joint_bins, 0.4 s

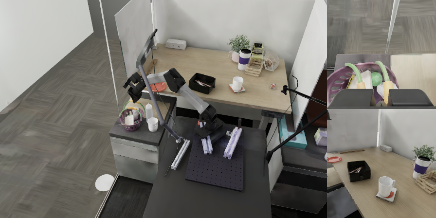R joints 15 152 123 -26 -10 -15, 578 173 179, 50 32 -80, 55 -84 1, 0. Camera -665 928 1354, 58 -48 -66, -65 -76 -1

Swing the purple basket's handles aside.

122 139 132 139 123 122 0
